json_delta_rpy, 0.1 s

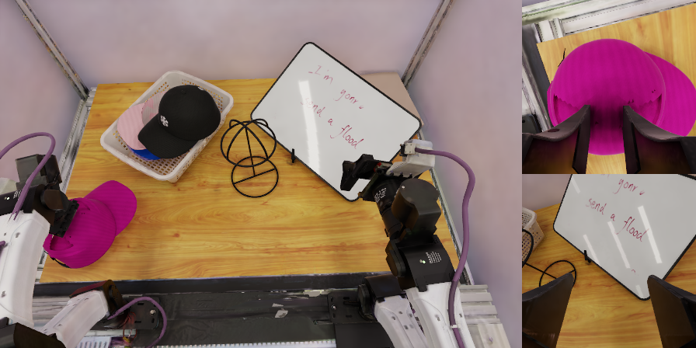R 262 -283 242, 98 3 -22, -3 -96 -27, 85. L 191 426 144, 19 60 -78, 97 -24 6, 28. Camera -84 -48 847, 49 0 -87, -3 -100 -1

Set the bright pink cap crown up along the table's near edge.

{"left": {"position": {"x": 0.5, "y": 0.4, "z": -2.5}, "rotation": {"roll": 0.1, "pitch": -0.3, "yaw": -0.1}, "grip": 0.00}}
